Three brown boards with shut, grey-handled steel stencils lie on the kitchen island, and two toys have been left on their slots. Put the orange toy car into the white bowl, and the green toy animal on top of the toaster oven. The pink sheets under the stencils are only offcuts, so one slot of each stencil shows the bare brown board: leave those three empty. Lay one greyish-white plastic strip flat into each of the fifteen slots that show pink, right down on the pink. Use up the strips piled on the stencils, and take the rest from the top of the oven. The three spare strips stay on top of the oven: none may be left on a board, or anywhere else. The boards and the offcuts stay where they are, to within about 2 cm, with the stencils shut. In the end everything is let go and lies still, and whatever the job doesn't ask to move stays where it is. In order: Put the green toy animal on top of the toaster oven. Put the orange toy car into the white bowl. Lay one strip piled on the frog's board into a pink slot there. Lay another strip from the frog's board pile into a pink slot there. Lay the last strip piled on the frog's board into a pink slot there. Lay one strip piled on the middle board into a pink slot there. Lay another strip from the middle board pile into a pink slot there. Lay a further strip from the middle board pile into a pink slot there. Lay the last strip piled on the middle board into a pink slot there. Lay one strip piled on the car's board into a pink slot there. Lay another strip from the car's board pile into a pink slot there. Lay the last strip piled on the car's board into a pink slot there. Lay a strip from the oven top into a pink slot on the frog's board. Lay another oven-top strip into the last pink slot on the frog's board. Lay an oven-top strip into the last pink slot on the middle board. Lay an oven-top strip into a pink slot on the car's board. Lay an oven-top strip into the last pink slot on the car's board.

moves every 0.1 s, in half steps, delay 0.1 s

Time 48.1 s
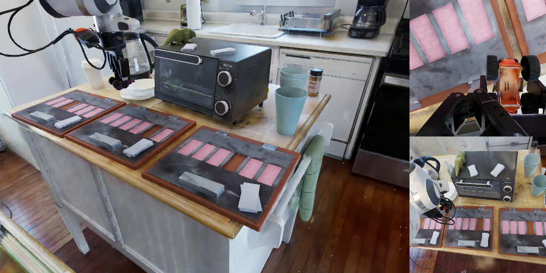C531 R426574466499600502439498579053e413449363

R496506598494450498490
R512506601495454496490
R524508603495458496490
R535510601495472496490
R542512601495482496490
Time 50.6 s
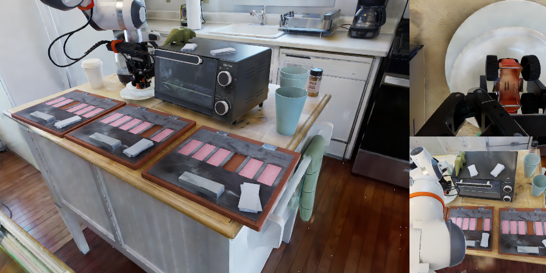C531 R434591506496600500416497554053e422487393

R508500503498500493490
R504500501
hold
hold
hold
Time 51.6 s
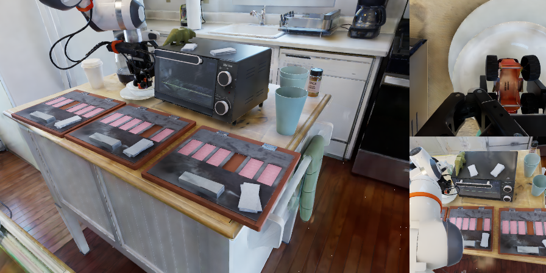C531 R435591507500600500416500554053e421487394

hold
hold
hold
R498498499500500500526
R498498499500500500526
R498498499500500500526
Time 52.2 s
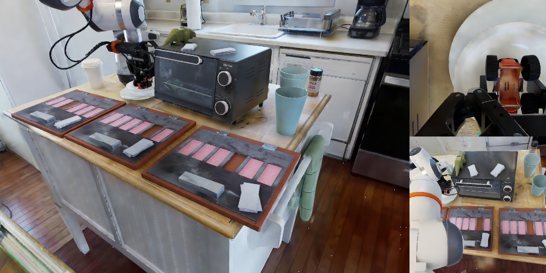C531 R435591507500600499416500554056e421487394

R498498499500498500519
R498484499500498500511
R498470499
R491434490
R486400478
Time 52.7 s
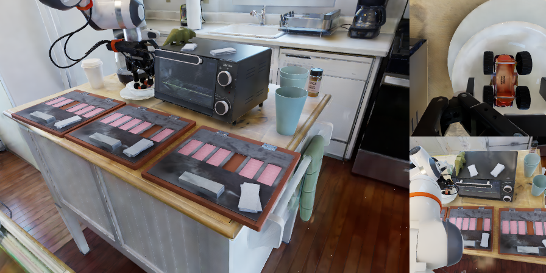C531 R435589507500600500416500554079e420486393

R469398455
R455410434
R455444428
R446472412
R440490403
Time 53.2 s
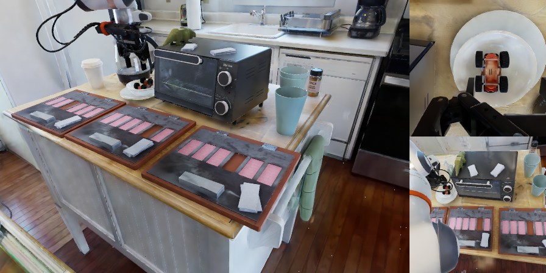C531 R430574504501600500415501553079e419476388

R433500399501504504488
R430500396501508503488
R429500393501510503490
R429500393502510501500
R426502394504510501500
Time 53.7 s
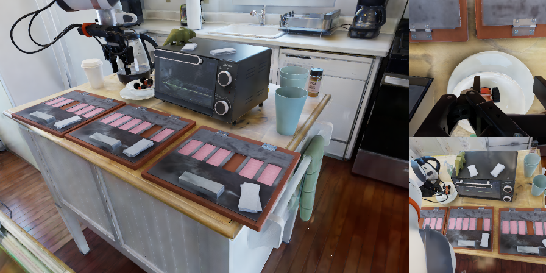C531 R418574492500600498416501555066e417465381

R425504398504510501500
R425510403504510501500
R426512407504510501500
R424518413504512499500
R425520417504512499500
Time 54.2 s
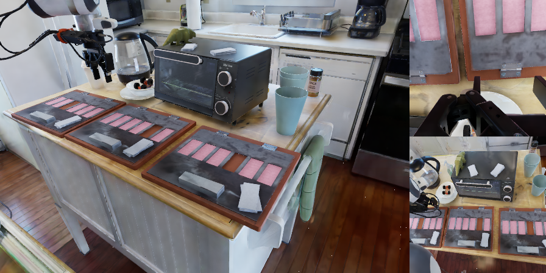C531 R403576479500600498419501559066e412456374

R423524423504512501500
R423524427504512501500
R425526434504510501500
R432524441504510499500
R445518450504508499500
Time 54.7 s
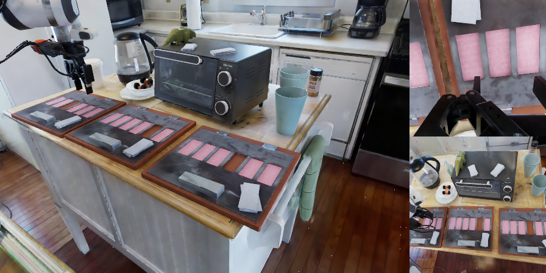C531 R389582468499600498422501563066e408451372

R459516459504508499500
R471516467505506498500
R479516474505506498500
R486514478505504498500
R489512482505504498500
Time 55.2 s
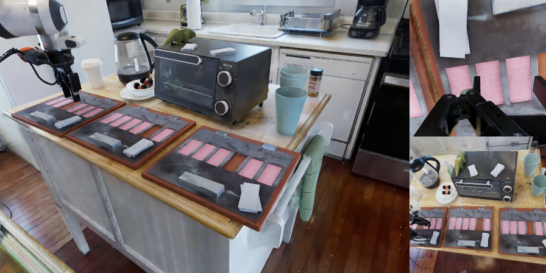C531 R380586462499600497424501565066e405451372

R494510485505502498500
R498512489505502498500
R501514490505502498500
R501518492507502498500
R500516494506502500500
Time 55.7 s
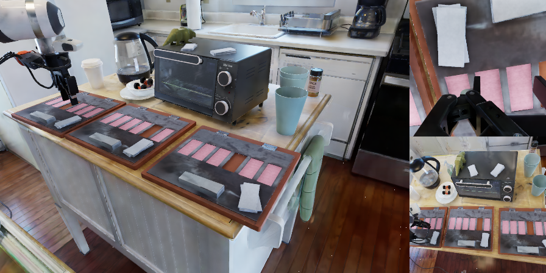C531 R379588461500600497425502566066e404451372

R500512494
R499508496
R499506497
R499506497
R499506497
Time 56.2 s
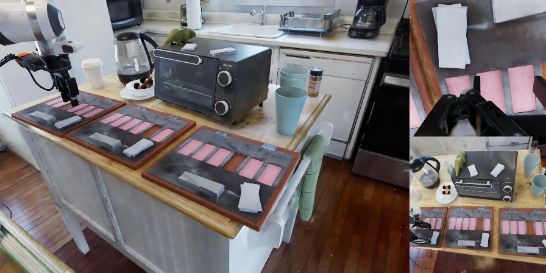C531 R379589461500600498425501567066e404451373

R499506496
R499502496
hold
R501496498
R503494499
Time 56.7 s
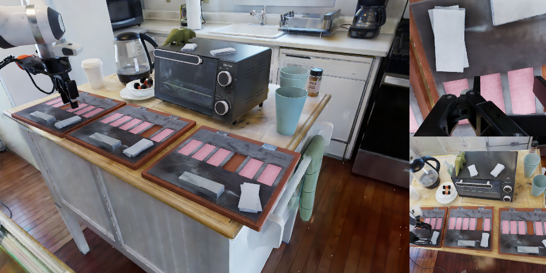C531 R379591460499600500426499567066e404451373

R504494499
R504494499
R503496497
hold
hold
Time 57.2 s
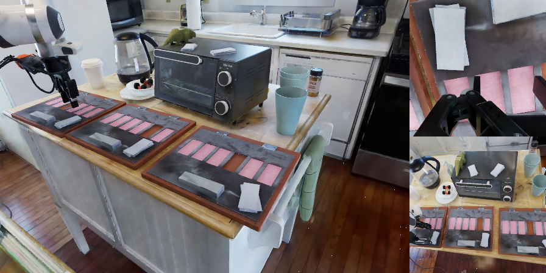C531 R379590460499600500426499567066e404450372

hold
hold
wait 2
R502500494500502500492
R503500486500502500492
R509500463500504500494
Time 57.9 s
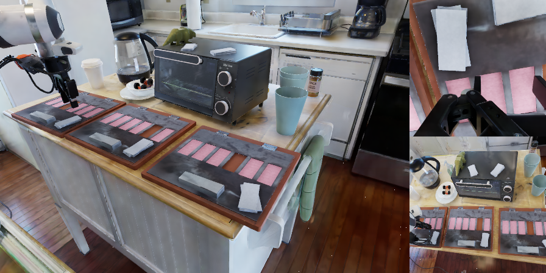C531 R379590460500600500426500567062e403450372

R515498444500506500500
R520498429500506500500
R522496423500506500500
R518494428501506503500
R509492448
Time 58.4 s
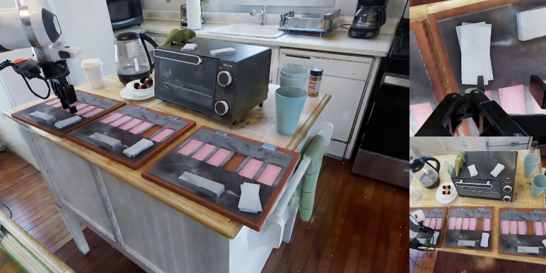C531 R382591450501600499428501569058e402447368

R505496460
R503502467
R499506472501500504500
R498506474
R499506478
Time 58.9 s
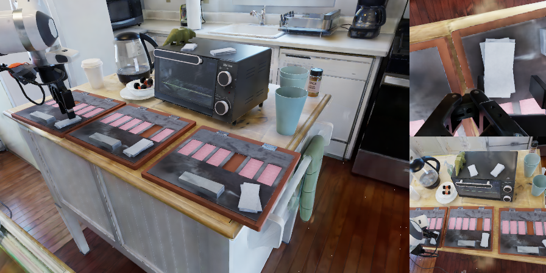C531 R384592443502600499429502571058e400444364

R501504485
R501506492
R501510498
R500512500
R499510504
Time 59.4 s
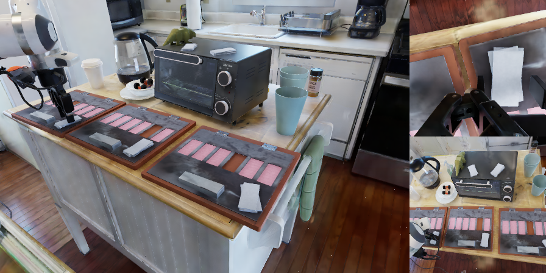C531 R385594440501600499430501571058e400444363

R496508505
R492506506
R491506508
R491506508
R491506508
R492506506
R492506506
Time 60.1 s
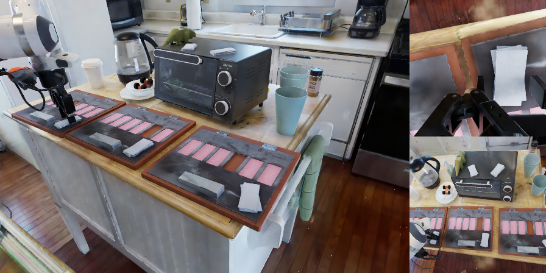C531 R385594440501600500429501571058e400444363

R494504504
R496502505
R498500506
R500498506
R500498506
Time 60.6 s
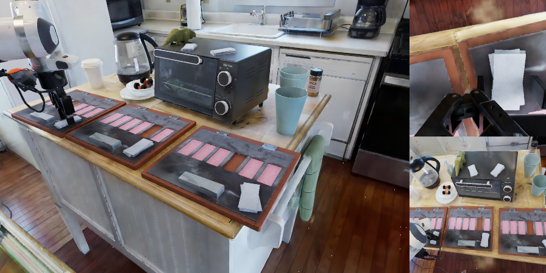C531 R384595440500600500429500570058e401444364

R501498504
hold
hold
hold
hold
R501500498498502499471
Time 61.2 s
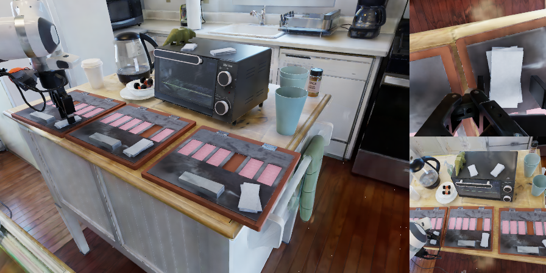C531 R384595441500600500429500570058e401445364

R500500500498502499471
R500500500498502499473
R501500498498500499482
R501500498498500499492
hold
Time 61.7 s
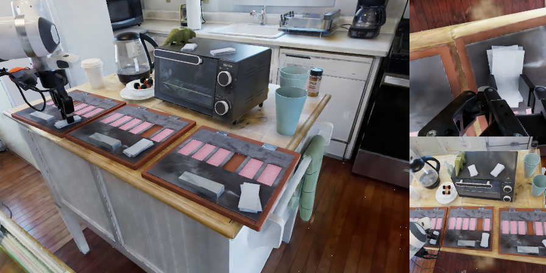C531 R384595441500600500429500571033e401445364

hold
hold
R495482502500500500467
R491462508
R477452530500498500490
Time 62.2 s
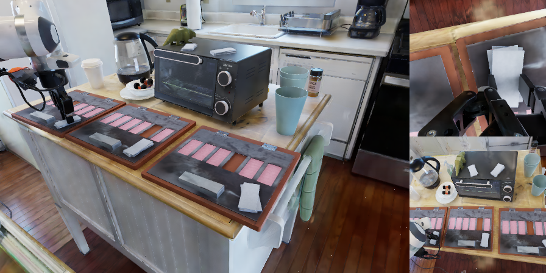C531 R384595441500600499429500571033e401445364

R468446550503494499490
R478456545503492499490
R471468554503490499490
R463482559500488500490
R450490572499486502490
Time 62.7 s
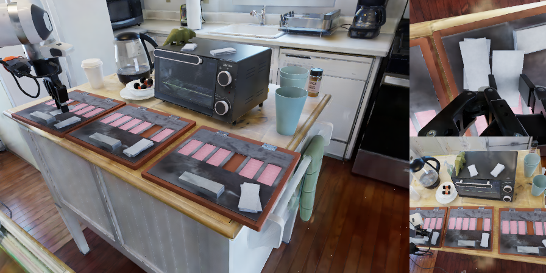C531 R378588449501600500427500569033e399445365

R442498582499484502490
R445504587499484502490
R448510590499486502490
R450512591499488502490
R449512593499488502490
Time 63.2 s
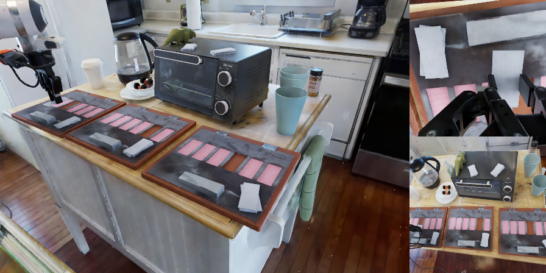C531 R367586462501600500421500562033e399450373

R449512593499488502490
R447510594500486500490
R449514593500486500490
R453516588500486500490
R465516571500490500490
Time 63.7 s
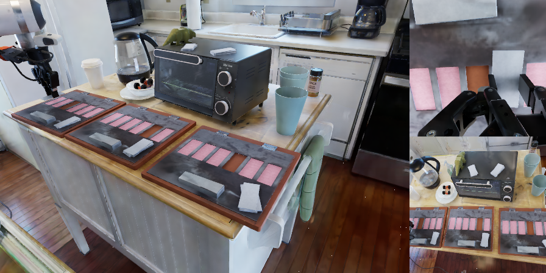C531 R357586475500600500417500556033e399458383

R475524561500492500490
R484530552500494500490
R489530545
R491530539
R493524533
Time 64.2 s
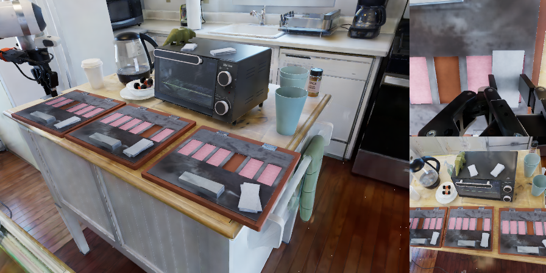C531 R350590485500600500416500554033e396466391

R498516525
R502516520
R507518515
R509520511
R509522510
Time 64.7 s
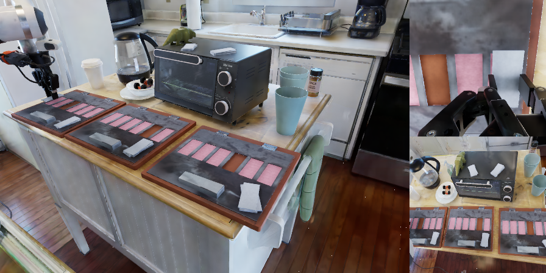C531 R348593487499600499415500553033e395470394

R508520509
R507516511
R506510513
R506506513
R506504513
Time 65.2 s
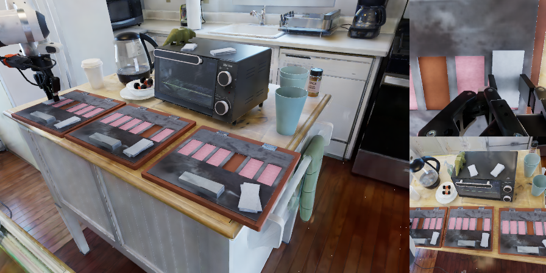C531 R348595487500600498415501553033e395471395

R507504511
R507504511
R503502510
R501502509
R500500506
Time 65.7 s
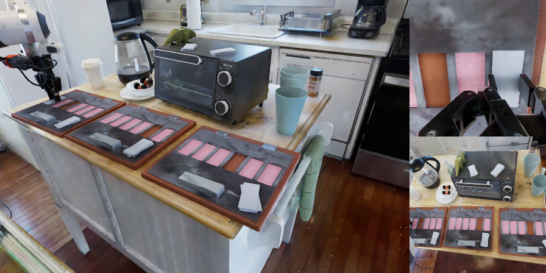C531 R349596488501600499415501553034e395471395

hold
hold
hold
hold
hold
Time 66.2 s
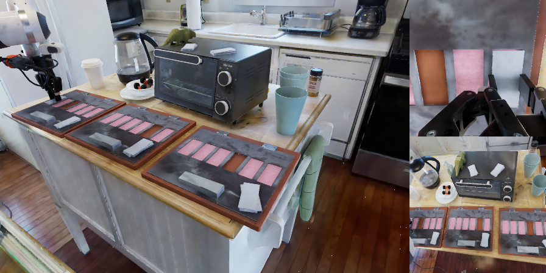C531 R349596489500600500415500552034e394472395

hold
R499502497499500502514
R500504500499500502511
R500504500499500502511
R498504499499500502506
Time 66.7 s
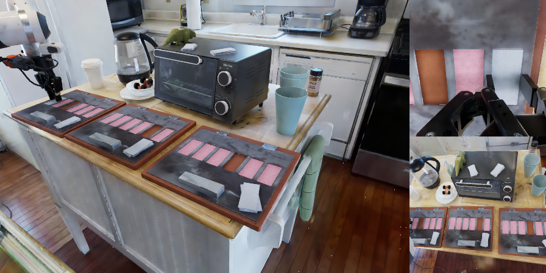C531 R349596489500600500415500552042e394472395

R498504499
hold
hold
hold
hold
R500498500500500500487
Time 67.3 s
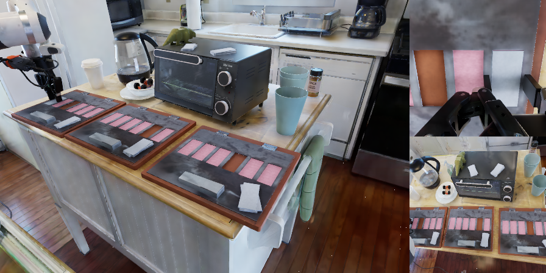C531 R349596489500600500414500552045e395472395

R500498500500500500487
R500498500500500500489
hold
R501502496
R501504496
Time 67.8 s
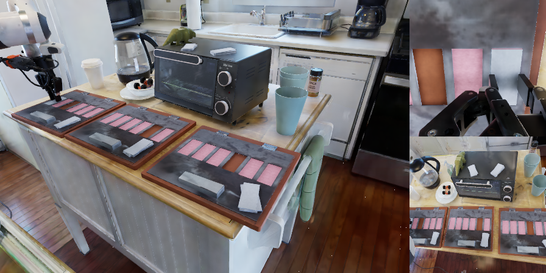C531 R349596489500600500414500552031e395472395

R501504496
R501504496
R501504496
R501504496
R501504496
R501504496
R501504496
R501504496
R501504496
R501504496
R501504496
R501504496
R501504496
R501494496498500499522
R501482496498500499522
R513462479498502499519
R524442466500502500511
R538434443
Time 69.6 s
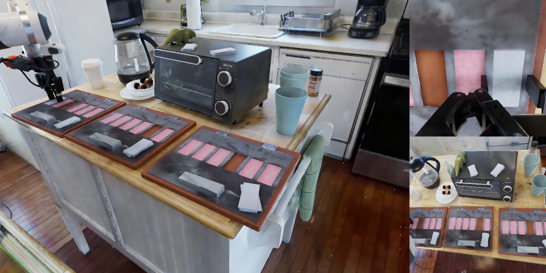C531 R350596488500600499415500552052e395471395

R551432426501504498500
R540442438
R542452432
R542462426
R547466417504502499500
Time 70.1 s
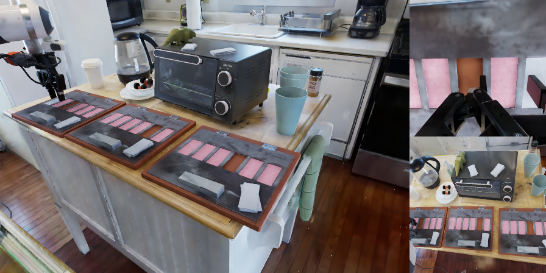C531 R358592479500600497416501554053e399463388

R556466411504502499500
R558464410505504498500
R560464411507504498500
R558464410508504496500
R558464410506502496500
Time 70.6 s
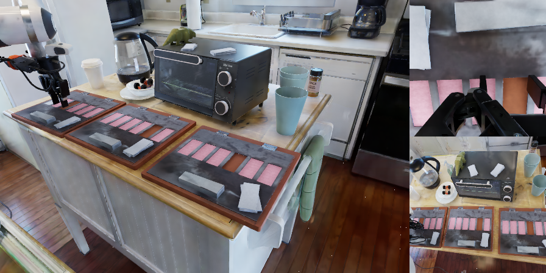C531 R368592464498600497417500555053e403455378

R558466410506502496500
R558468412506502496500
R542468438506502496500
R538474445506502494500
R533478452506500494500
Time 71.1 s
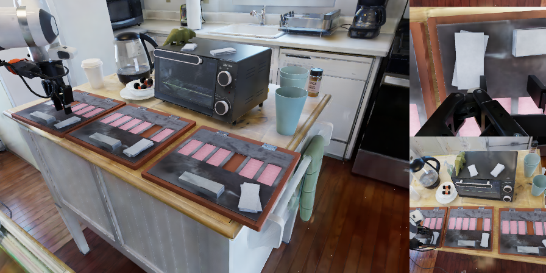C531 R378592449498600497418500557053e403447368

R530482455508500494500
R524480468508500496500
R520486477506500496500
R515490488506500496500
R511494493506500494500
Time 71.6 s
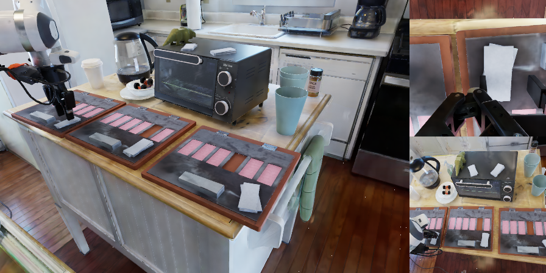C531 R382593442498600497418500558053e402445364

R511496498506498494500
R513498500506498494500
R511496504508498494500
R506498508508498494500
R502500511506500494500
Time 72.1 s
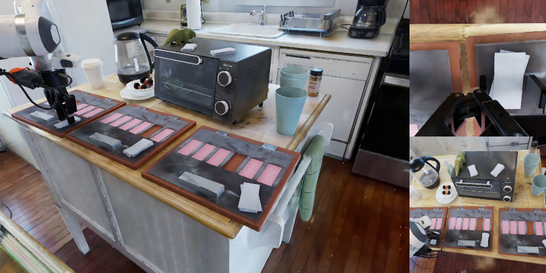C531 R384595439498600497418500558053e403445364

R499500515506500496500
R496498518506500496500
R494494519506502496500
R495490520506502496500
R495488520508502496500
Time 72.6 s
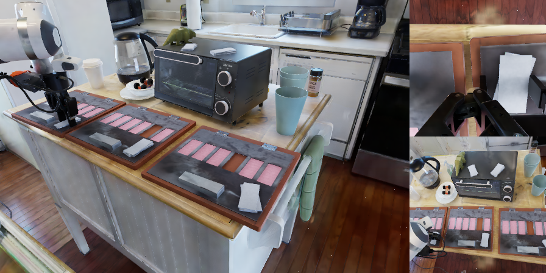C531 R385597438498600497418500557053e403445364

R495488520508502496500
R495488520506502496500
R497490516506502496500
R500490513
R503492510
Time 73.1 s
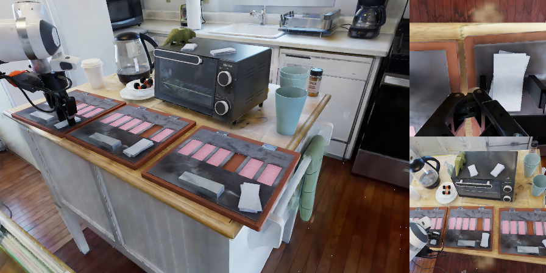C531 R383597440499600499418499557053e403445365

R507492504
R508494503
R506496500
R503498499
hold
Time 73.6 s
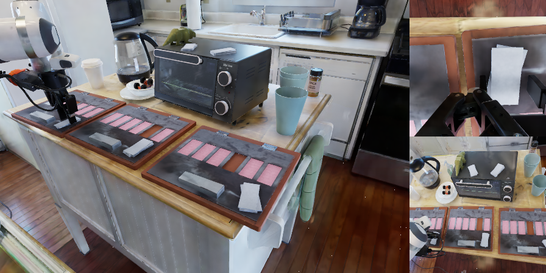C531 R384595441500600501418499558053e402445364

R499500496
R499502496
R499502496
R499502496
R499502496
R499502496
R499502496
R499502496
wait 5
R497500497498498499494
R494502492498496499494
R496502494498496499495
